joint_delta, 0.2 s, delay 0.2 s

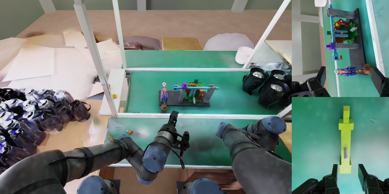R joints -119 -86 -139 -31 95 -204, 307 -529 88, 26 -4 -97, 10 100 -2, 34. L joints -132 -84 -146 24 105 77, 317 -135 269, 82 -39 -43, -42 11 -90, 72. Camera -85 -1 914, 65 2 -76, 3 -100 -1

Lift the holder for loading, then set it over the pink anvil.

R499491497509500494506
